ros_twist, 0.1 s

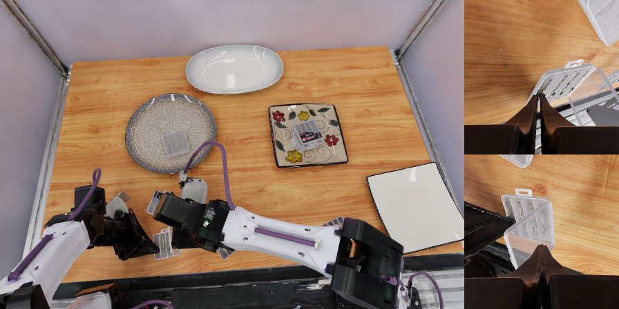R 150 168 51, 15 42 -90, 6 -91 -41, 0. L 140 238 13, 9 -48 -88, 49 -75 45, 0. Camera 50 43 795, 40 -1 -91, -2 -100 0

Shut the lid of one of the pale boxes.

right_twist: {linear: {x: -0.012, y: 0.036, z: 0.001}, angular: {x: 0.00, y: 0.00, z: 0.00}}
right_gripper: {position: 0.000}
left_twist: {linear: {x: 0.013, y: -0.002, z: 0.030}, angular: {x: 0.03, y: -0.08, z: 0.01}}
left_gripper: {position: 0.000}
